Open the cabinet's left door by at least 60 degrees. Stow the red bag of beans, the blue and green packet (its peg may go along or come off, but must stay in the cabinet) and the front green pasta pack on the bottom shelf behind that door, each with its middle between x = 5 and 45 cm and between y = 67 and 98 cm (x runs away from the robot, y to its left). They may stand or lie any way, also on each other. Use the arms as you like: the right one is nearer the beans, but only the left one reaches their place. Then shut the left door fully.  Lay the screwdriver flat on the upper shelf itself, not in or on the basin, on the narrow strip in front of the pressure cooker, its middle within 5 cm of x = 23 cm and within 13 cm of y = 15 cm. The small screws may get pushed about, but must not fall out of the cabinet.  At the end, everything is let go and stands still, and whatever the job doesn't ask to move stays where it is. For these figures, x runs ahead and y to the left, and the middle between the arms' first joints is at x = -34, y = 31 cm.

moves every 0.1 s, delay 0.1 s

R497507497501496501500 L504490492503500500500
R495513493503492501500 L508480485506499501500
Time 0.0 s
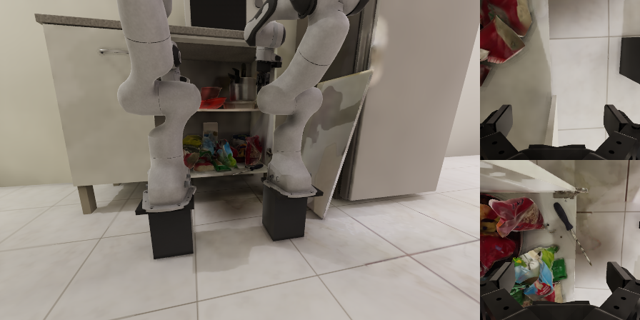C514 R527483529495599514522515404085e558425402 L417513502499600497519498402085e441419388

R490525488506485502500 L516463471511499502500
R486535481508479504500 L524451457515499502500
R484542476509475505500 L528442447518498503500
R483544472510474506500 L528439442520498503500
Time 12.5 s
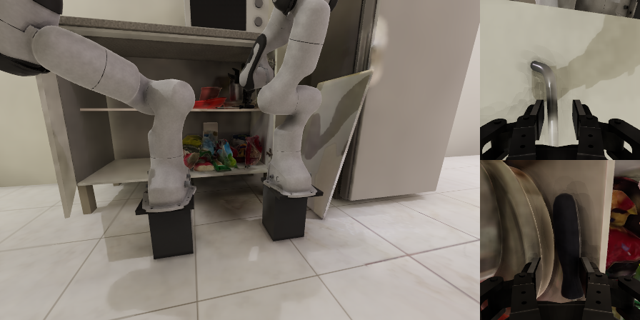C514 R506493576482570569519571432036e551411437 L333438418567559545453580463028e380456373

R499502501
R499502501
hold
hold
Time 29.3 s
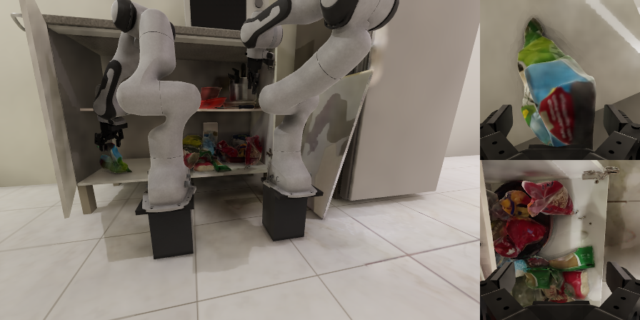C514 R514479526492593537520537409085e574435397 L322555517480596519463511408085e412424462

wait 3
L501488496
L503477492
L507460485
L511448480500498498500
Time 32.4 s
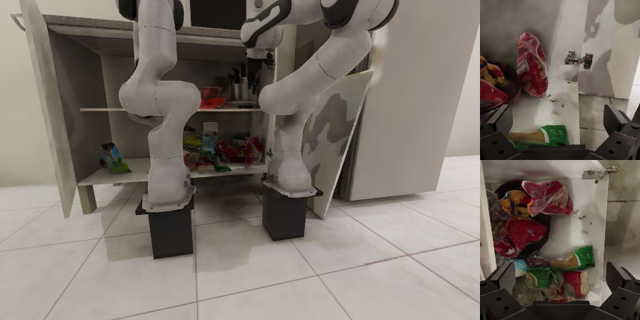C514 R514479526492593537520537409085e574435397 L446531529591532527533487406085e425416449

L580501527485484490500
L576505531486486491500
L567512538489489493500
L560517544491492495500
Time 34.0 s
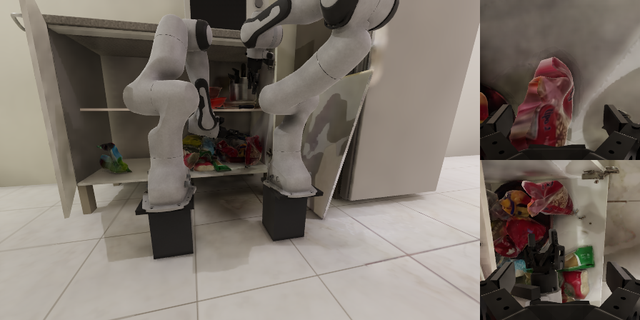C514 R514479526492593537520537409085e574435397 L502545564589527538545467417085e445430474

L500507513
L500507511
L500506508
L500504504
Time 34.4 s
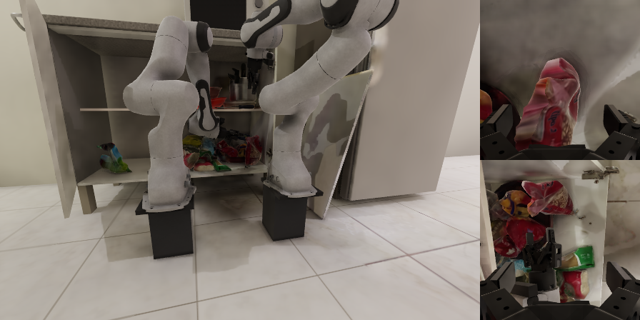C514 R514479526492593537520537409085e574435397 L502546567588527539546466418085e445431476

L500501502
L499499500
L500497499
L500497498
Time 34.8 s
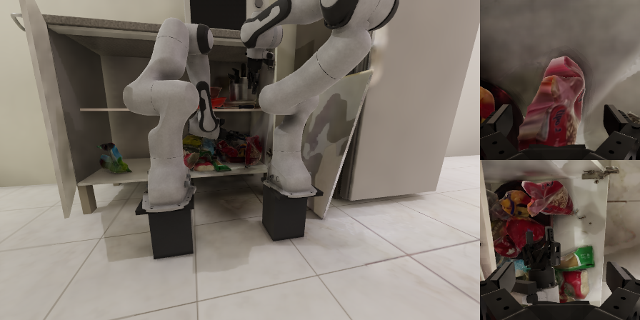C514 R514479526492593537520537409085e574435397 L502547568588527539547466418085e445432477

L500497498
L500498498
L499498498
L499498498
L499498498
L499498498
L499498498
L499498498
L499498498
L499498498
L499499498
L500500498
hold
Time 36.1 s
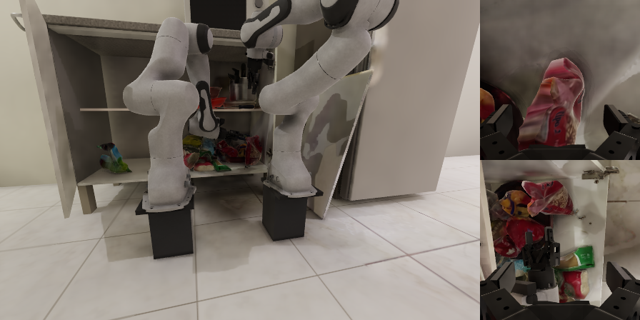C514 R514479526492593537520537409085e574435397 L502546567588527539547466418085e445432476

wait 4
L509503504
L518505508
L530509513
L538513519
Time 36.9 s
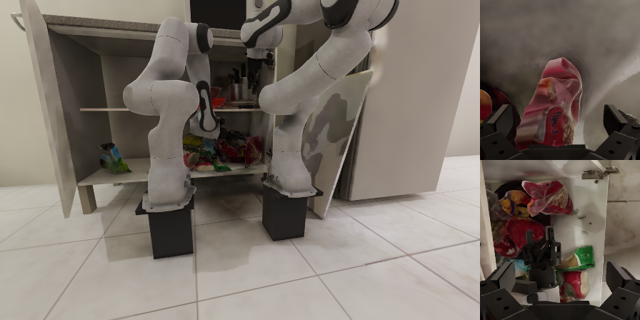C514 R514479526492593537520537409085e574435397 L504546567588526539546465418085e446432477

L543518522
L544522524
L537522523
L530521522
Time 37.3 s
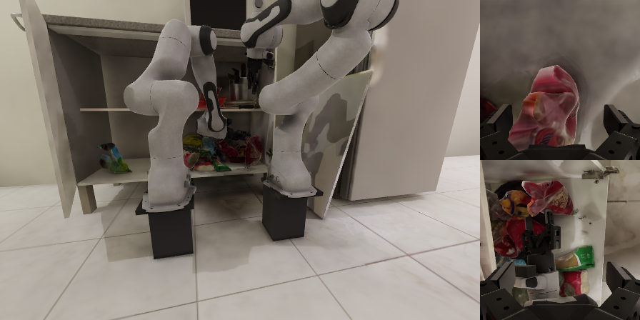C514 R514479526492593537520537409085e574435397 L516548571588526539546466418085e450435479

L519518518
L510515515
L505512512499500500460
L503510510499499500460
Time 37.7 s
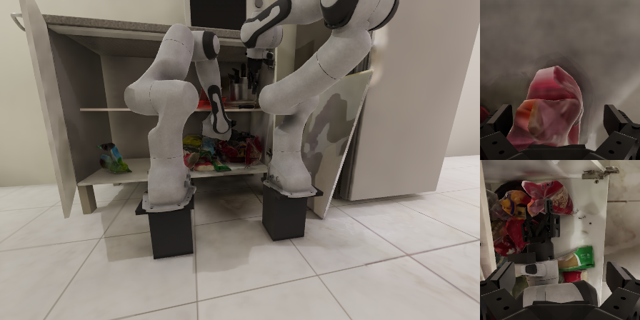C514 R514479526492593537520537409085e574435397 L520550573589526538546466418081e452438481

L503509509499499500460
L503509508499500500460
L505508506500500500460
L505507504500500500460
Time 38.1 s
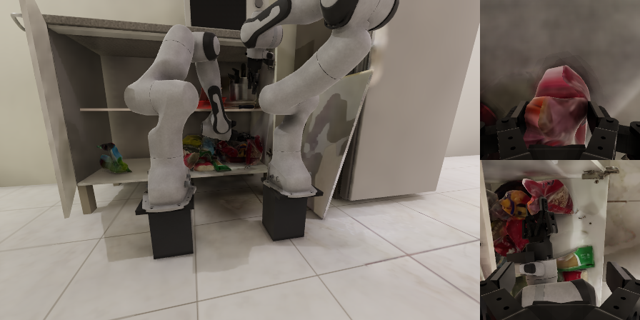C514 R514479526492593537520537409085e574435397 L519550574588526539547465419054e452438481

L504507503500501501460
L504507503500501501460
L504507503
L504507502
L504507502
L504507502
L503501502500500501490
L503495502500499501490
L503486502500497501490
L502476502500495501490
L501467499501494501490
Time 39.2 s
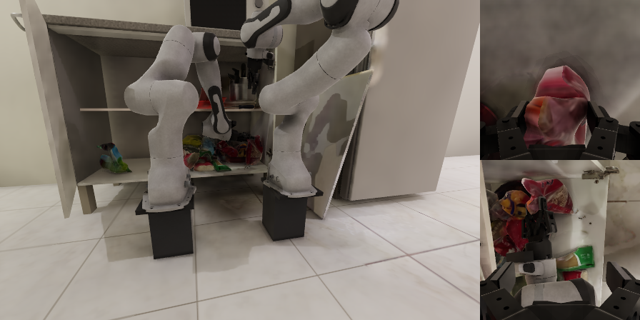C514 R514479526492593537520537409085e574435397 L520550575587527540548465419054e452438481

L500458495501494500490
L497451478502496499490
L493444462502497497490
L489438442502498497490
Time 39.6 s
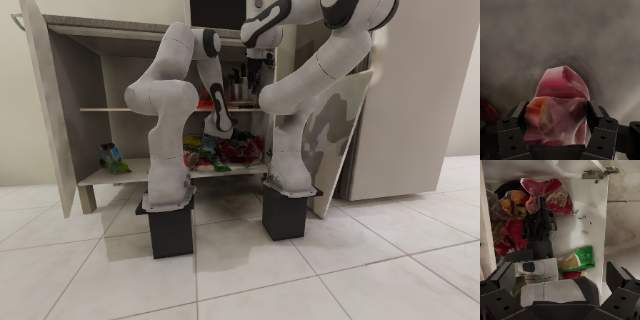C514 R514479526492593537520537409085e574435397 L520547573585530543552465422053e452434476

L485435428503499497490
L477432421504500497490
L469430419504500497490
L450427429505502497490
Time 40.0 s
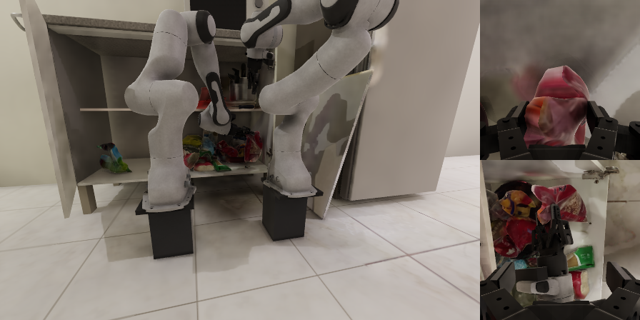C514 R514479526492593537520537409084e574435397 L516538555585531543552464423053e447423463

L433424438505504497490
L417423448505505496490
L410422453504505494490
L409426455504504493490
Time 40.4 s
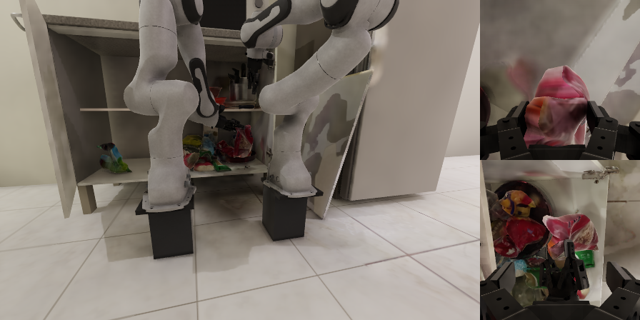C514 R514479526492593537520537409084e574435397 L494526542586534539550466420053e438414444

L413432454504503492490
L416440455503499492490
L418448457503497493490
L418457461503493493490
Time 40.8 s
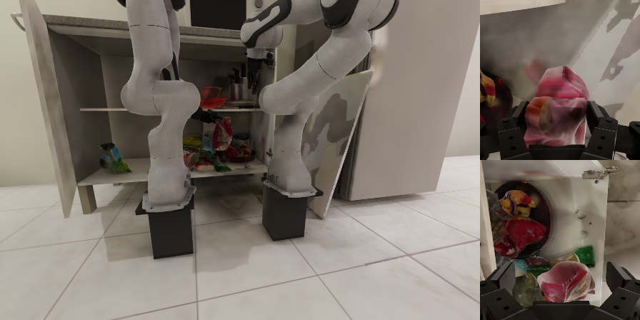C514 R514479526492593537520537409084e574435397 L465516534586533540550467420053e430411428

L417463465504490493490
L417468468504488493490
L417471470504488493490
L418472472504487493490
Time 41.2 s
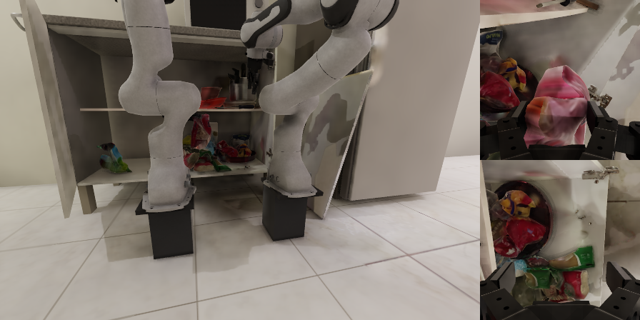C514 R514479526492593537520537409084e574435397 L435514526579533551561467428053e427411418

L418472474504487494490
L418472477504488494490
L416472480505488494490
L415478485504487494490
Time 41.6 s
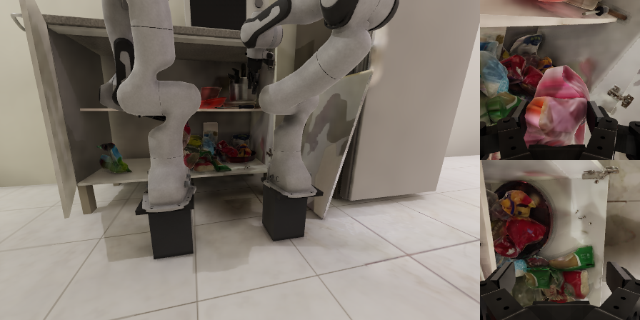C514 R514479526492593537520537409084e574435397 L407512519569532564572467439053e424411416

L413485489504486495490
L422505504504483496490
L431521518504481496490
L443538534505478496490
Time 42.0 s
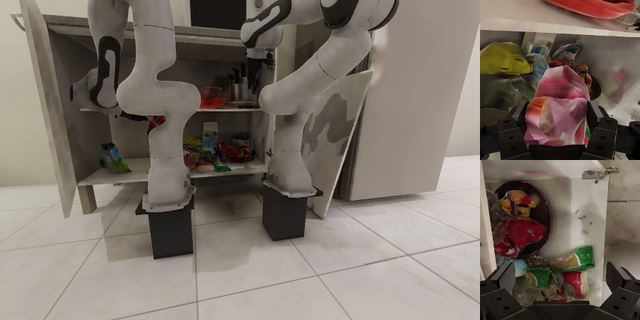C514 R514479526492593537520537409084e574435397 L380515517554532578583466456053e419412425

L451550544505476497490
L457553548505477498490
L460551551504478500490
L466540554504482500490
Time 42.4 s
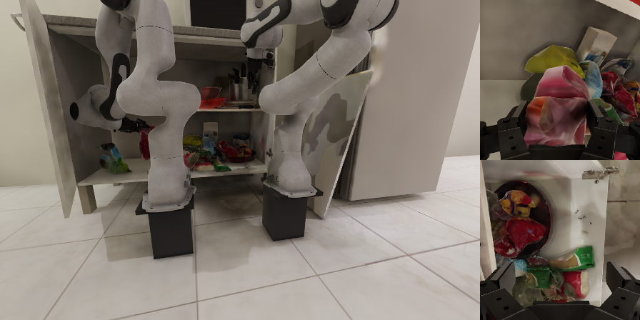C514 R514479526492593537520537409084e574435397 L366533528532530590591465479053e412418446

L469529556505485501490
L475517553505488501490
L478508548506491501490
L484504537506494500490
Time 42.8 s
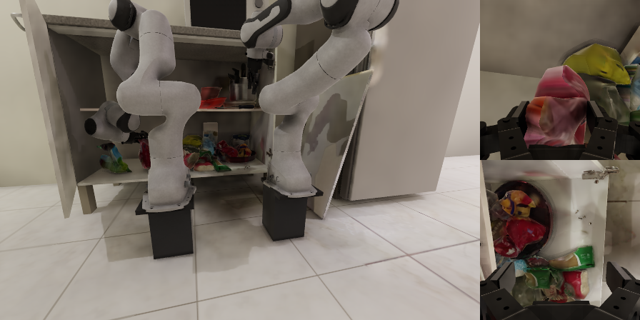C514 R514479526492593537520537409084e574435397 L359547542518531593594465493053e409426463

L487501528506496500490
L490500520506498500490e492510509
L493502514505499500490e491509507
L495502509504499500490
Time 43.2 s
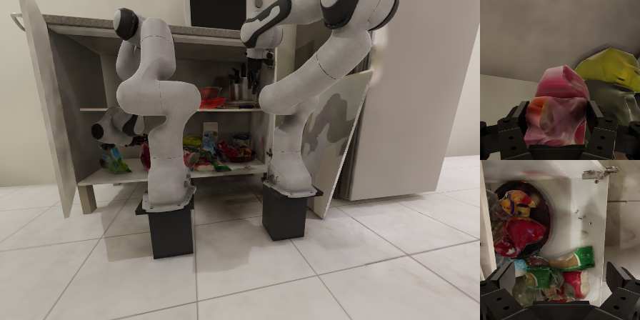C514 R514479526492593537520537409084e574435397 L356550549516529594594465495053e408431469

L497501505503499501490
L498501503503499501533
L499501502502500501533
L499501501502500501533
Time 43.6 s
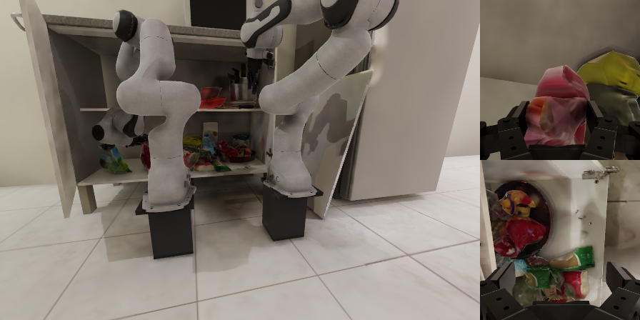C514 R514479526492593537520537409084e574435397 L356550550515528595594465495061e407432470

L499501501502500501524
L500500499502500501515
L500499498502500501506
L500498498
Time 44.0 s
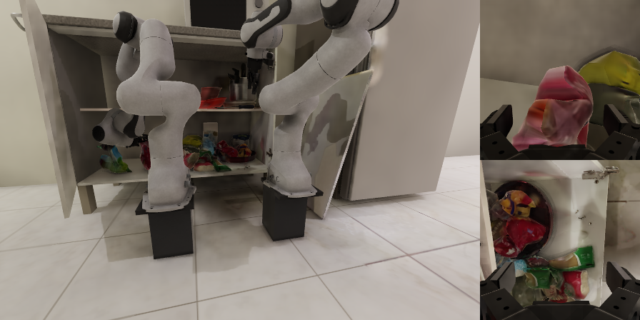C514 R514479526492593537520537409084e574435397 L355551551515528595594466495085e406432470

L501498498
L501498499
L502499499
L502499499
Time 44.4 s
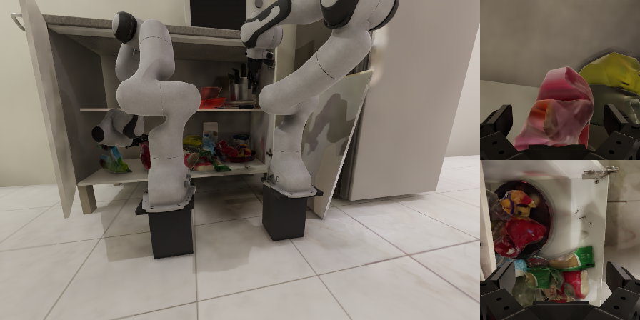C514 R514479526492593537520537409084e574435397 L355550551515527595594466495085e406432470

L502499499
L502499499
L502499499
L501499499
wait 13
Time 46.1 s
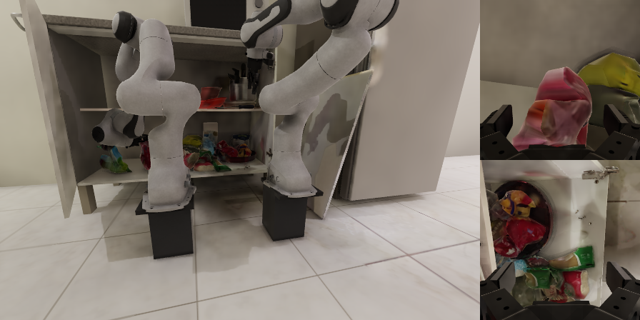C514 R514479526492593537520537409084e574435397 L355550550515526595594466495085e406431469

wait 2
L499493489
L498486478
L497476463
L499467451
L516460455501509506500
L534457462503516511500
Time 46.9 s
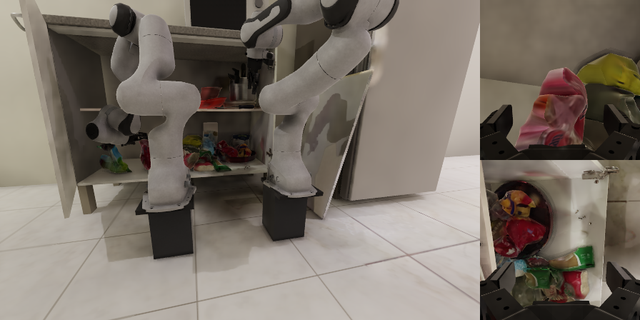C514 R514479526492593537520537409084e574435397 L354544540515528595595468494085e408426462

L553457474504523516500
L564460482505527520500
L570462487505529522500
L570465488505529524500
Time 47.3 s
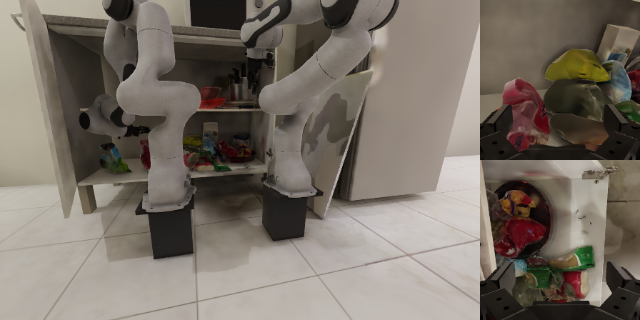C514 R514479526492593537520537409084e574435397 L370532534534527590594486469085e412418448

L568467488504529525500
L566468487503528526500
L559475487501528527460
L553481488499527528460
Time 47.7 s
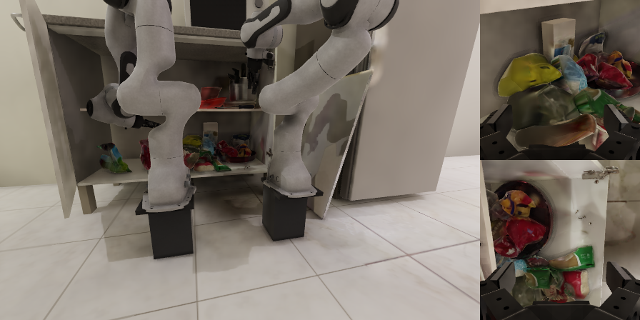C514 R514479526492593537520537409084e574435397 L390524531552533578581509442081e419413434

L542494489496525530460
L534505490494523531460
L528513491492522532460
L524517492492522532460
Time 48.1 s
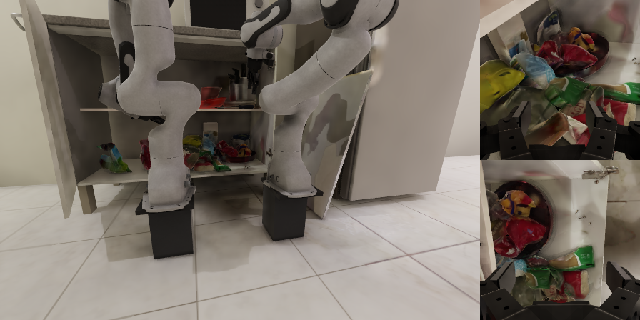C514 R514479526492593537520537409084e574435397 L404523528559552562558526423043e424411423

L522518492491522532460
L521517493491522532467
L520516494491521532476
L520515495491520532486
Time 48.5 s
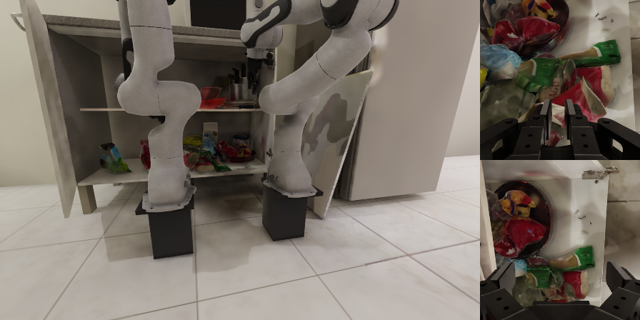C514 R514479526492593537520537409084e574435397 L412529525552574543528533410005e428411419

L520514496492520532500
L519514496492520532500
L519513497492520532500
L519513497493519532500
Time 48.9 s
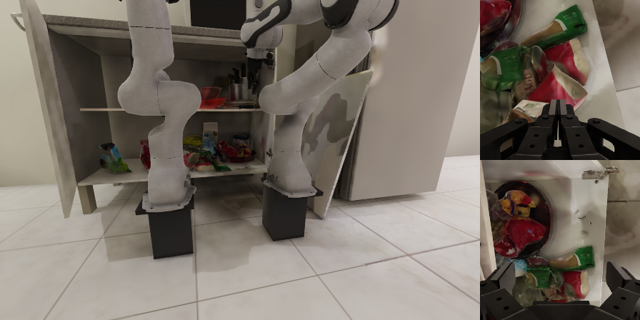C514 R514479526492593537520537409084e574435397 L420534523535591524495528404001e432411418

L519513498493519532499
L519513499494519531499
L519514499494520530499
L520516501494521529499
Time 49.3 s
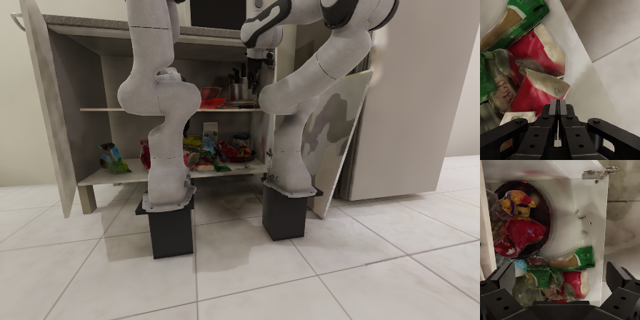C514 R514479526492593537520537409084e574435397 L428539521509599511466513407001e437411419

L529525504495525524499
L538534508496529518499
L548545512496531508499
L555552514495532500499
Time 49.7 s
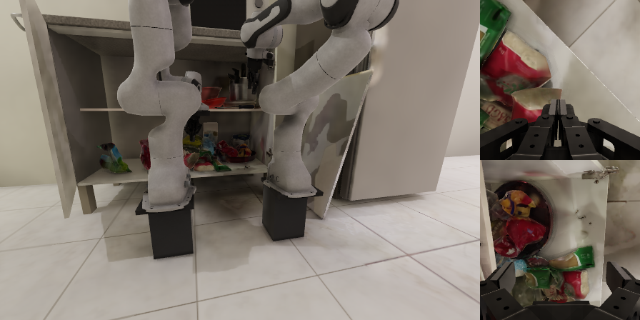C514 R514479526492593537520537409084e574435397 L438545519489599506439498421001e440411425

L555553516495530494499
L554551519495529492499
L548543520495525492499
L542538521496522493499
